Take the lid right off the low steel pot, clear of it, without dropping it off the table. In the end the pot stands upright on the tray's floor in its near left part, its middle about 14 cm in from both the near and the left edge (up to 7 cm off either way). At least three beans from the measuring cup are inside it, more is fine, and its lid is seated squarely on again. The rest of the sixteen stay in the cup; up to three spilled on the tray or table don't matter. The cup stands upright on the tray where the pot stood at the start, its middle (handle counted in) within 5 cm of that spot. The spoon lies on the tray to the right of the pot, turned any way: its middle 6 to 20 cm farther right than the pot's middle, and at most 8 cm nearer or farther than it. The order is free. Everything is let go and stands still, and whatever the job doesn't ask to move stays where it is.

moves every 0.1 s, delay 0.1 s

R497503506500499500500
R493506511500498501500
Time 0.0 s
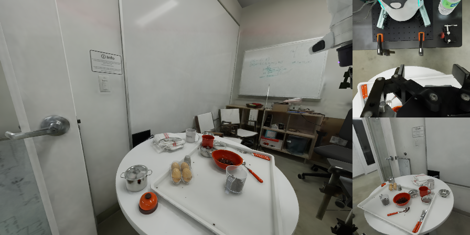C514 R617514319529595487433510426084e698411277

R484514528500495503500
R475521545500491504500
R467528562500488505500
R461533573500487504500
R456536578499486504500
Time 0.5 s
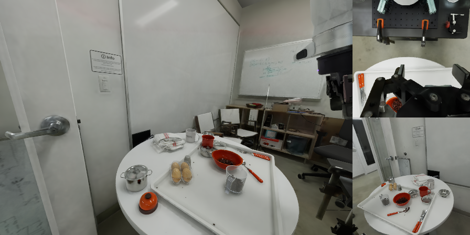C514 R610521332524597491440507420084e689409284

R454537580499485504500
R452538580499485504500
R452538581499485504500
R452538581499485505500
R451539582500484505500
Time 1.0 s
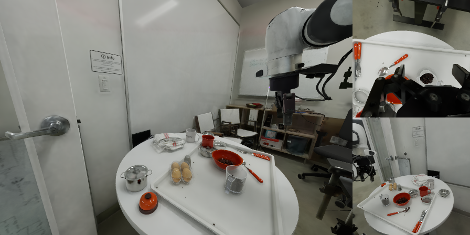C514 R596534359518598494454503411084e668408304

R452539582500484505500
R452539583500484505500
R451539583501484505500
R451540584501484506500
R451540584501484506500
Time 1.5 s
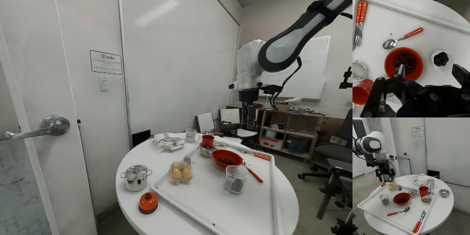C514 R581548386511599497471500404084e650417324

R451540584501484506500
R451541584501484506500
R450541584501484506500
R451549579501486506500
R451557574501487506500
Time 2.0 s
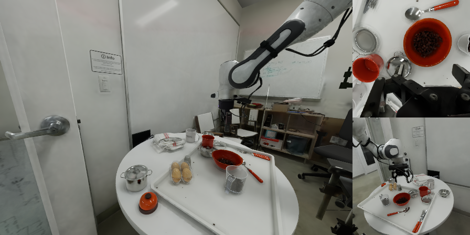C514 R567562413505600499489499401084e637435342

R457563560501490505500
R463567549500492504500
R471555535500495503500
R477542526501496503500
R483522519501497502500
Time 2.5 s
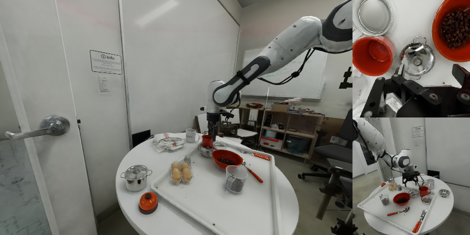C514 R557584427502600498496498400084e629457354

R487507515502498502500
R491498512
R493496509
R495497507
R496498506
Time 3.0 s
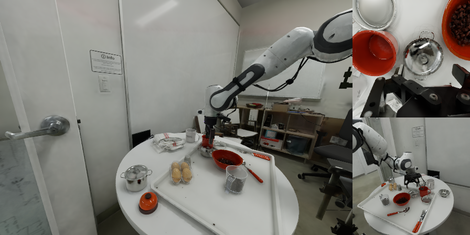C514 R555586429500600499497499400084e628463356

R497499505
R498500504
R500501503
hold
hold
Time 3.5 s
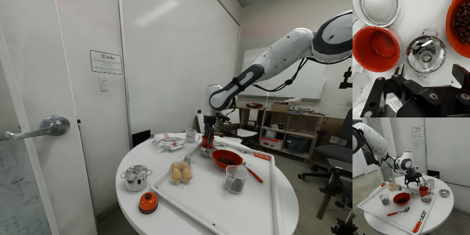C514 R554586431500600500498500400084e628464356

hold
hold
R500499498
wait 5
R501508498499500499460
R502516497499500499460
R501524498500500500460
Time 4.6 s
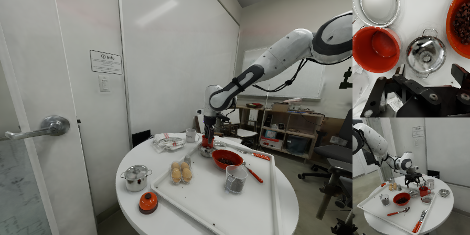C514 R554587430500600499498499400072e628465357

R500530499500500500463
R499528501501500501473
R497524502502500502482
R496515504502500502491
R495508505503500502500
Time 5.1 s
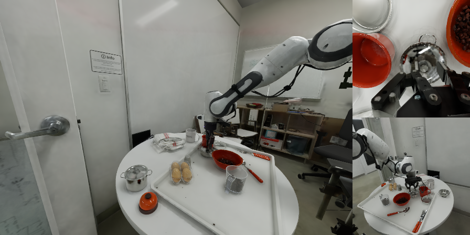C514 R556596428502600497498497400035e627469358

R494503506503500502500
R494501506503500502500
R495502506503500502465
R495503505502500502465
R496503504502500502468
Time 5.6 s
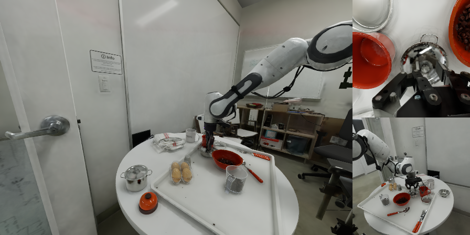C514 R556596429501600498499498400022e627470358

R498503503501500501477
R499502502501500501485
R500502501501500500485
R498496501500500500485
R496491501
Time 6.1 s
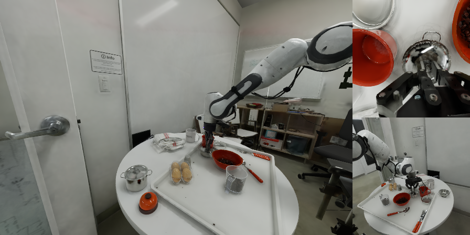C514 R555596430500600500499500400015e627470358

R493478503
R491467503
R494463501
R499462497
R503470494497501497490
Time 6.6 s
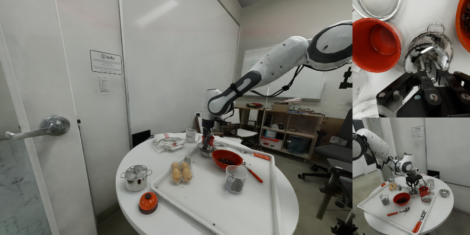C514 R551590433498600502499502400015e626469357

R506479492497501497490
R507486491497501498490
R507490491497501498490
R507491491497501498490
R507491491497501498490
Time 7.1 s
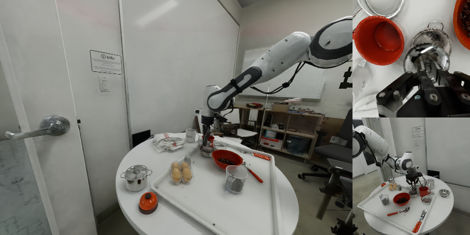C514 R550587433498600502499502400015e627467357

R507491491497501498490
R505492492
R504494494
R502497496
R500500497
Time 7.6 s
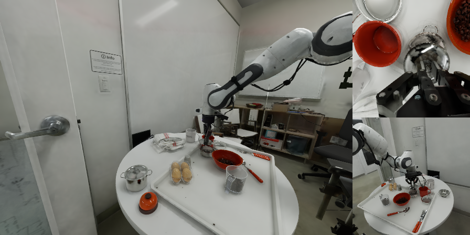C514 R552584431501600500499500400015e627464356

R499502499
R499502500
R499502501
R498501502
R498501502
R498501502
R498501502
R498501502
R498501502
R497501496
R496501489501501500490
R494500471501504500490
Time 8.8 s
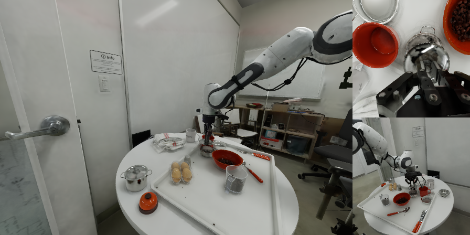C514 R552584430500600499498499400015e627463355

R492500454501506500490
R491497435501507500490
R491494422502508500490
R493492414502509499490
R496491412502510499490
